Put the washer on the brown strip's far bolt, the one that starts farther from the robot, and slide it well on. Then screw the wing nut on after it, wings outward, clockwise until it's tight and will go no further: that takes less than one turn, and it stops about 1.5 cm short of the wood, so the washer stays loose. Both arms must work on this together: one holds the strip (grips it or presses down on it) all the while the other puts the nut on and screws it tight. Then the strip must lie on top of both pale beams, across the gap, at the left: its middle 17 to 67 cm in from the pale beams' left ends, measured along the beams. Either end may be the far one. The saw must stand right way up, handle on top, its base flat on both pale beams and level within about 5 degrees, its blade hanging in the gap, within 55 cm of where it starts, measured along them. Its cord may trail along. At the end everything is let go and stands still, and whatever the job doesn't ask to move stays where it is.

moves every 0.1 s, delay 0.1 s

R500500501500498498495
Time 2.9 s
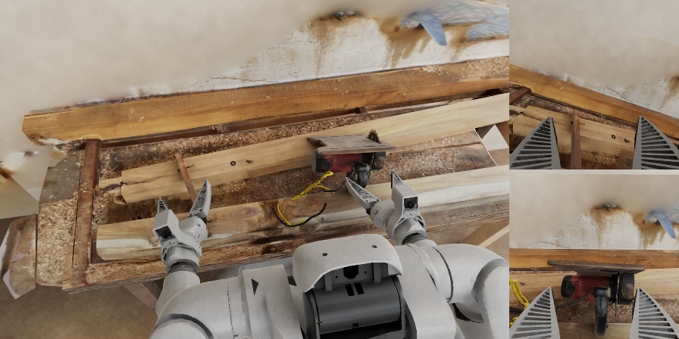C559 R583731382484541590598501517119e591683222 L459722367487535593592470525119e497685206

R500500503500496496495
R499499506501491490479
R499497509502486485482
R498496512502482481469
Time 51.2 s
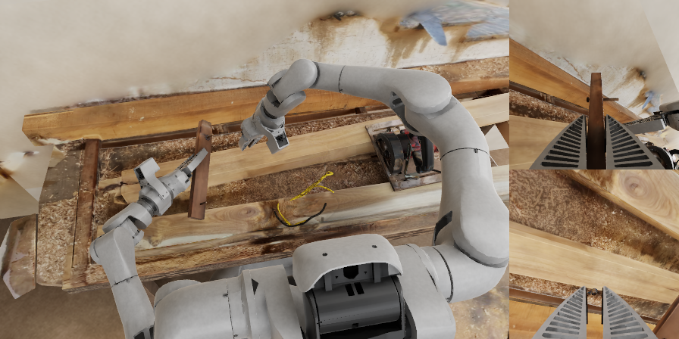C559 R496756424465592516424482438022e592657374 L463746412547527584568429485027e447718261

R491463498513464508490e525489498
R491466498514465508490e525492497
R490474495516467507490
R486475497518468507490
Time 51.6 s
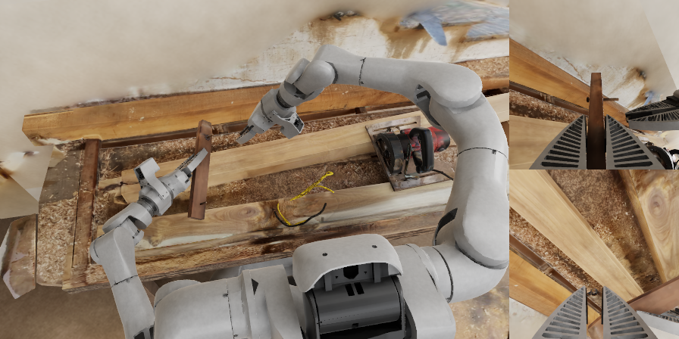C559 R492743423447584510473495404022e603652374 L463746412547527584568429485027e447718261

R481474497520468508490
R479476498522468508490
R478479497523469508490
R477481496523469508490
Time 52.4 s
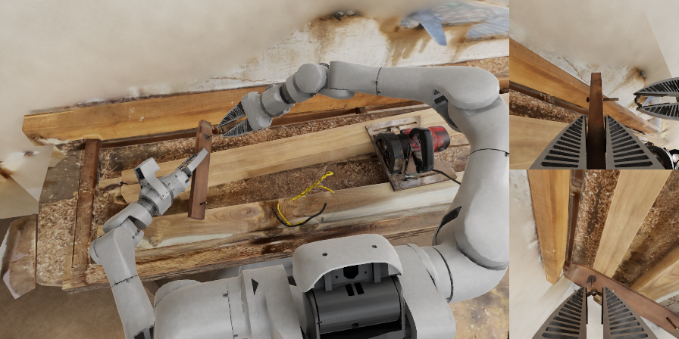C559 R480732421429570504539545420022e611652372 L463746412547527584568429485027e447718261

R497498499502496502490e500507499
R499499499
hold
hold
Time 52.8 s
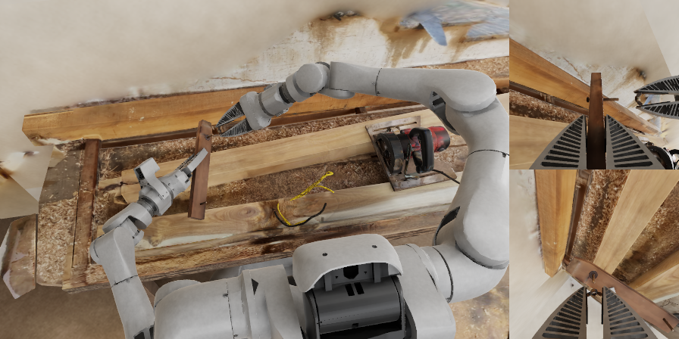C559 R479731420427568503543548423022e610654372 L463746412547527584568429485027e447718261

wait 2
R497501501
R495503501
R492507501
R489509501
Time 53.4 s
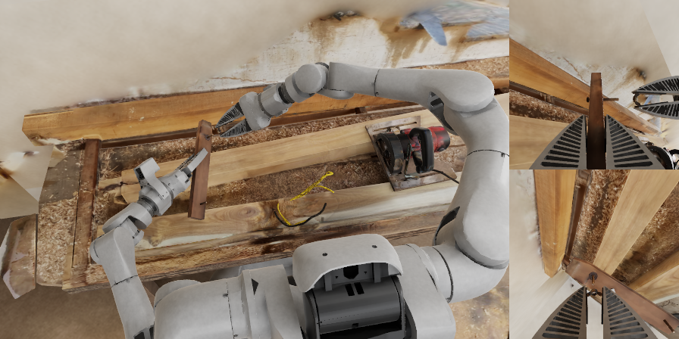C559 R478733421427569502543548423022e609655372 L463746412547527584568429485027e447718261

R490508502
R491505501
R493502501
R494501501
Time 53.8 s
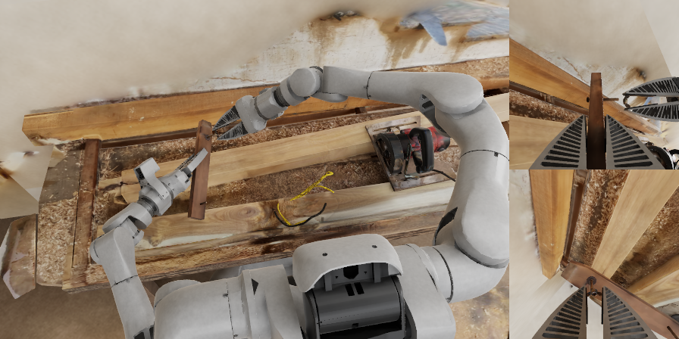C559 R475736421428569502543548423022e606657372 L463746412547527584568429485027e447718261

R495500502
R496499502
R497498501
R497497501
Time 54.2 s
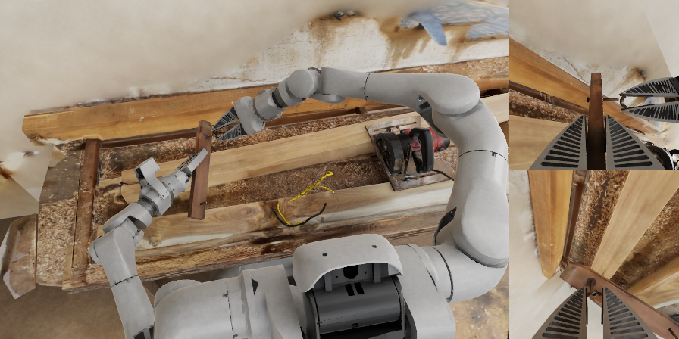C559 R475737421428569502543548423022e605657373 L463746412547527584568429485027e447718261

R497497501
R497497501
R498498501
hold
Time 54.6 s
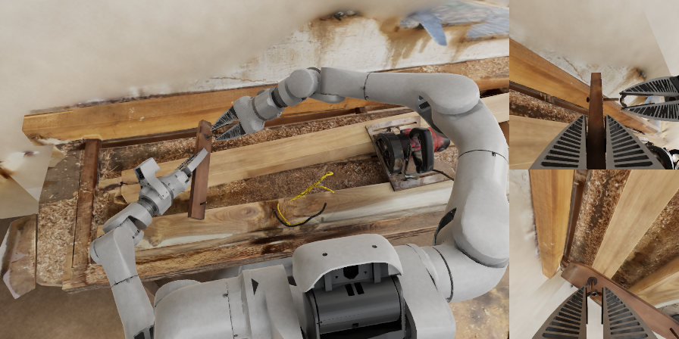C559 R474737421427569502543548423022e605658373 L463746412547527584568429485027e447718261

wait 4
R500501501
hold
R499501500
R498502500
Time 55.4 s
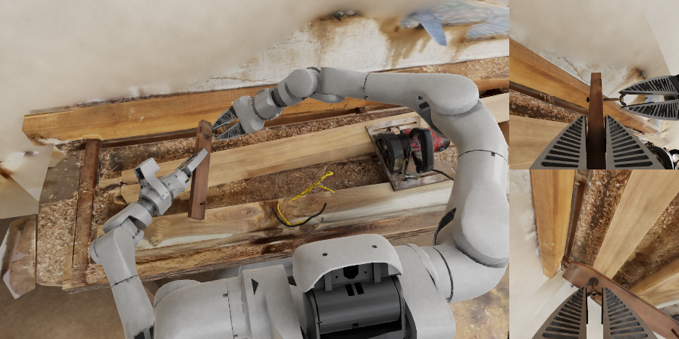C559 R474737421427568503542548423022e605658373 L463746412547527584568429485027e447718261

R497503501
R496504501
R496504500
R497503500
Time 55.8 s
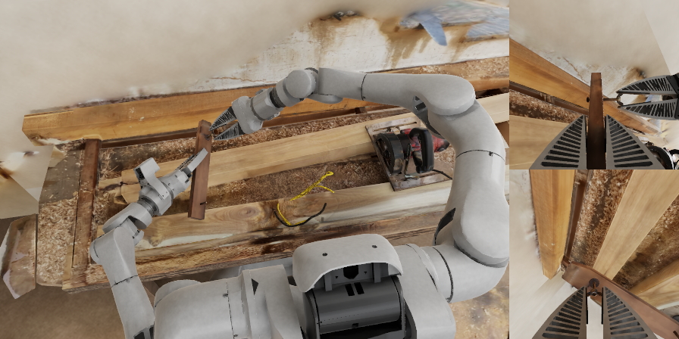C559 R473738422427568502543548423022e604659373 L463746412547527584568429485027e447718261

R497503501
R498503501
R498503500
R498502500
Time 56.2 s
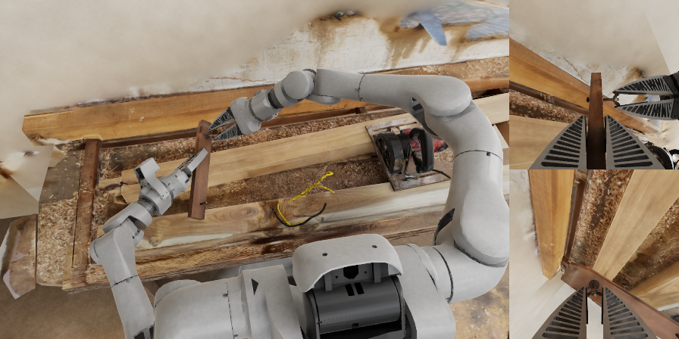C559 R472739422427568502543548423022e602659373 L463746412547527584568429485027e447718261

R498502500
R498502500
R498501501
hold
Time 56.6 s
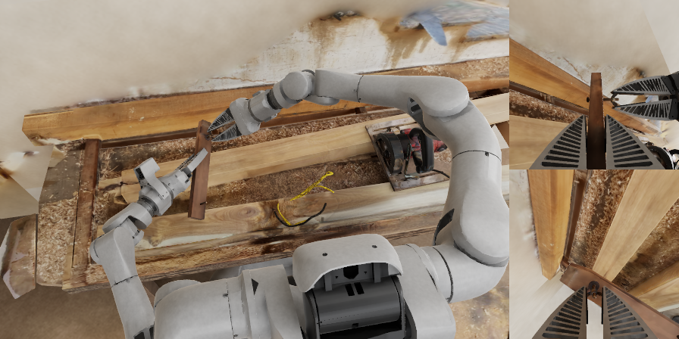C559 R471740422427568502543548423022e602660373 L463747412547527584568429485027e447718261

hold
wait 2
R500500500498503500490
R500501499496505501490
R501500499492509502490
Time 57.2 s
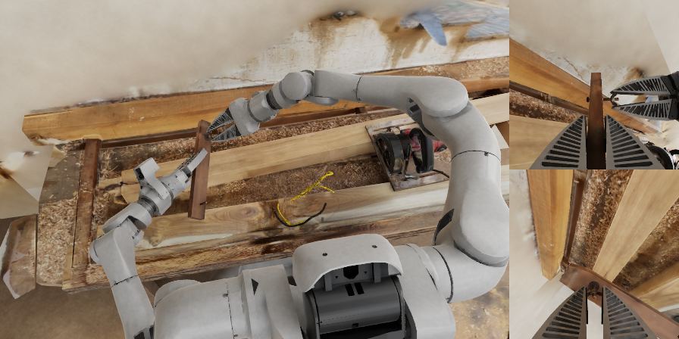C559 R471740422427568503541547422022e602660373 L463747412547527584569429485027e447718261

R501500500489511502490
R500501500487513503490
R498502500485514503490
R499502500485515503490
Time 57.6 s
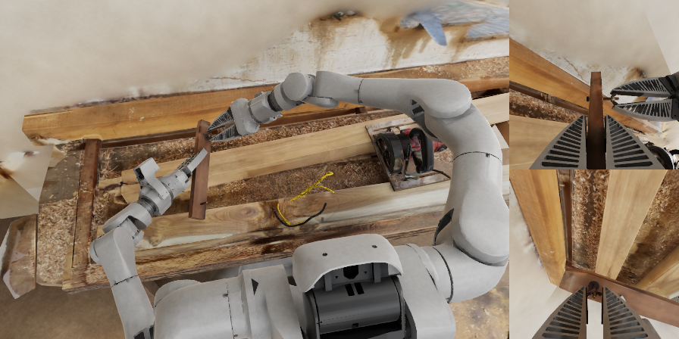C559 R470740422425566504527536411022e603662372 L463747412547527584569429485027e447718261

R500502500485515503490
R502503499485515503490
R502503499485515503490
R503503499485515503490
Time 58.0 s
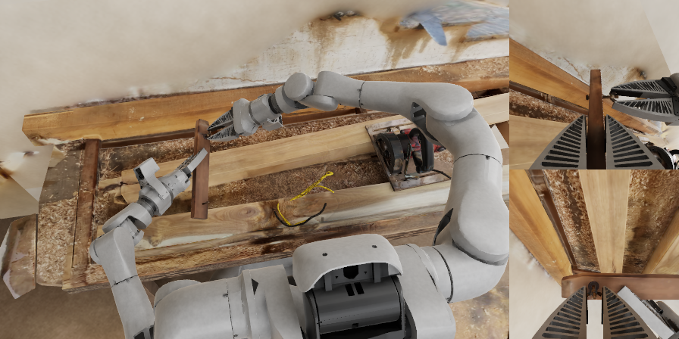C559 R470739422423564506506517402022e604664372 L463747412547527584569429485027e447718261

R503503499485515503490
R502503500485515503490
R501504500484515503490
R501504500485515503490
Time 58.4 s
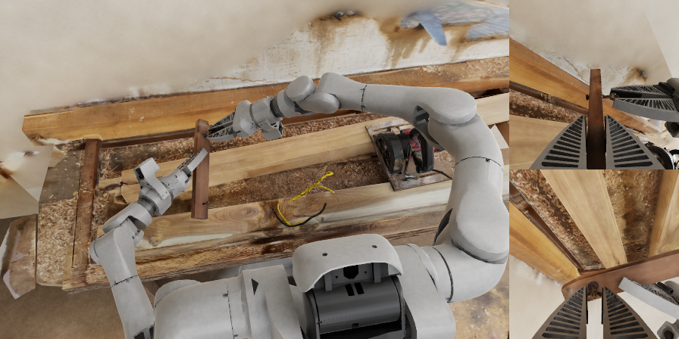C559 R469739422422561509485496401022e605667371 L463747412547527584569429485027e447718261

R502504499485514502490
R504504500485514502490
R503504499485515503490e502513495
R502505500485515503490e502515495
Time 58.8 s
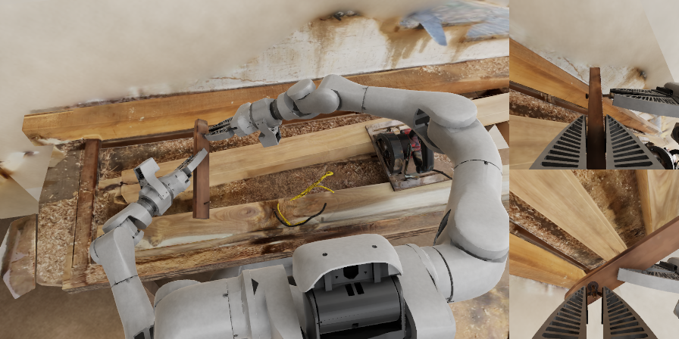C559 R469739422421560513466475409022e606670370 L463747412547527584568429485027e447718261

R501507500484515503490
R502506500485514502490
R503505500485514502490
R504504500485515503490
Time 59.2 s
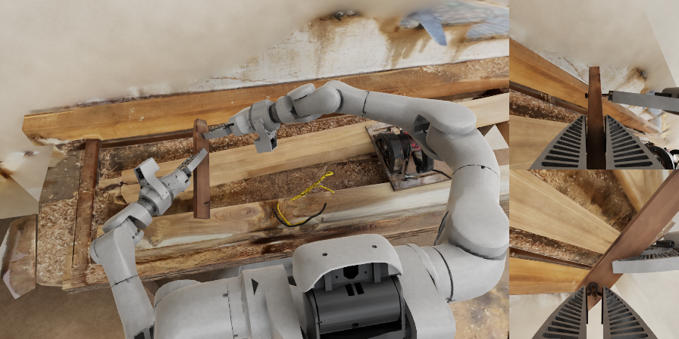C559 R468739422421560516451455425022e606675368 L463747412547528584569429485027e447718261

R504504500485515503490
R502505501485515503490
R501506501485515503490
R501506501485515503490
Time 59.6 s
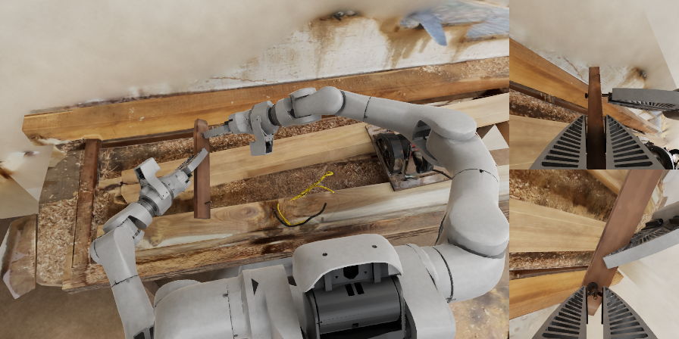C559 R468739422422560519440439448022e607678366 L463747412547527584569429485027e447718261

R502505501485515503490
R503503501486515503490
R503502501486515503490
R503503501485515503490
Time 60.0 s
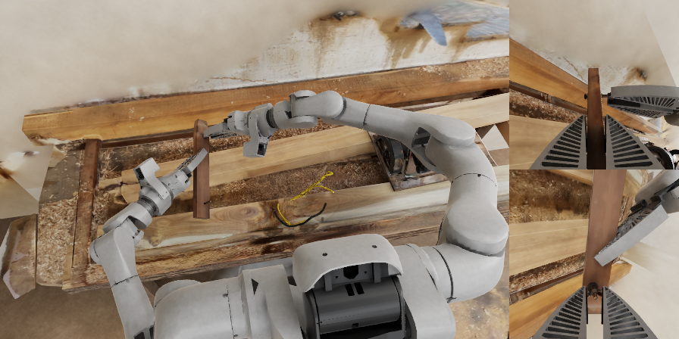C559 R468740423424561523435429474022e607683364 L463747412547527584569429485027e447718261

R502504502485515503490e496516492
R502504502485515503490e496516492
R500507502485516503490
R501505502485516503490
